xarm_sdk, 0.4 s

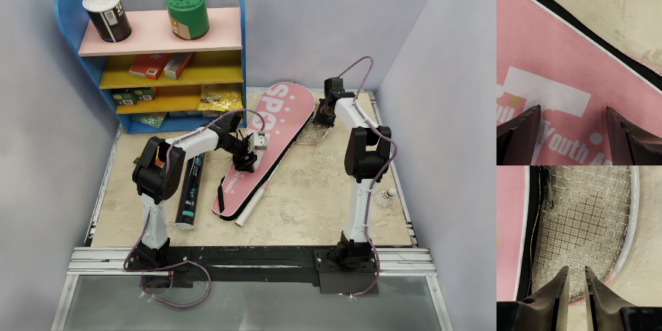R 524 -270 54, 46 -1 -89, -31 -94 -15, 13. L 349 -2 54, -3 -75 -67, -100 -1 5, 60. Camera -166 10 954, 49 0 -87, 1 -100 0
right.set_servo_cartesian([524.2, -270.4, 53.9, -170.7, -25.6, -22.3])
right.set_gripper_position(126)
left.set_servo_cartesian([348.9, -2.1, 53.7, 175.3, -48.1, -85.8])
left.set_gripper_position(591)

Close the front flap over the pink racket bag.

right.set_servo_cartesian([543.9, -267.1, 47.6, -169.2, -25.6, -21.1])
right.set_gripper_position(128)
left.set_servo_cartesian([341.8, -11.7, 49.2, 176.0, -48.9, -87.4])
left.set_gripper_position(597)
